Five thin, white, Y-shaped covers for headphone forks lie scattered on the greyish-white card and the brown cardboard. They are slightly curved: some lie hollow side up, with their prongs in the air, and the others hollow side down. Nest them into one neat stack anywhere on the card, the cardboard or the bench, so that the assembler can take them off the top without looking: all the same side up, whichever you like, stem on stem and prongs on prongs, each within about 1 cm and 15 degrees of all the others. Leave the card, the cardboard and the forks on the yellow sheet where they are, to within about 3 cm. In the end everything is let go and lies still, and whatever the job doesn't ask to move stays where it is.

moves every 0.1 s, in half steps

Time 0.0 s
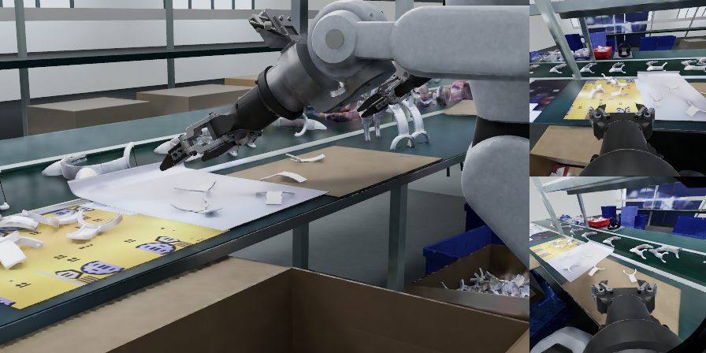C512 R546551647418557502503500600090e685509601 L467549499430557543554503584090e598505423

L500502532496512499460
L500502561492524496460
L498498556493522498466e420446460
L497500554493522498485e412430459
L505514564490526495495
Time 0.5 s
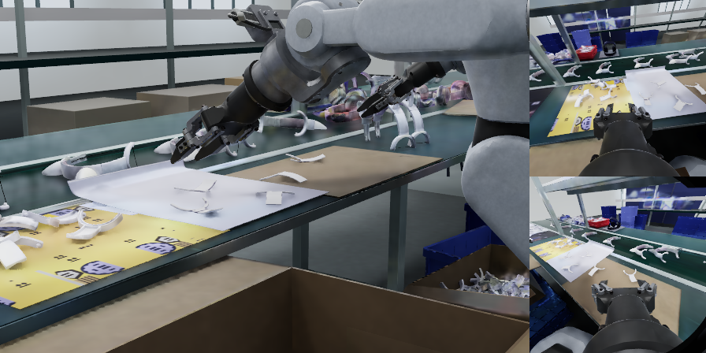C512 R546551647418557502503500600090e685509601 L467550513440561551568506573046e582496417

L499508553492522496500
L500506555492522496500e399424484
L499508564490526497500e382412490
L498508549491522499500
L499510551493520498500
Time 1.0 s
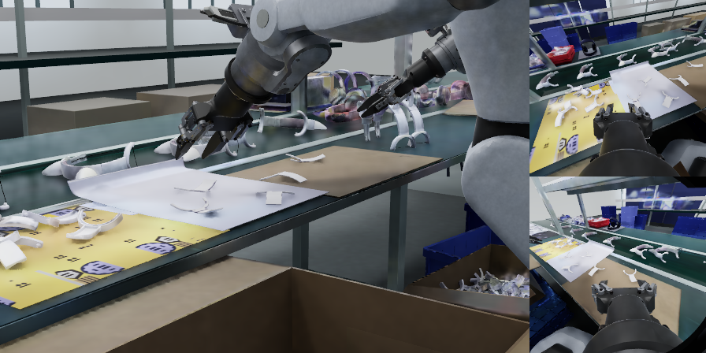C512 R546551647418557502503500600090e685509601 L468552528454567558582508556045e559485415

L499512564490526497500e447556531
L495504559495522498500e448538528
L489504555496520499500
L496514563493524498500
L496508556495520498500
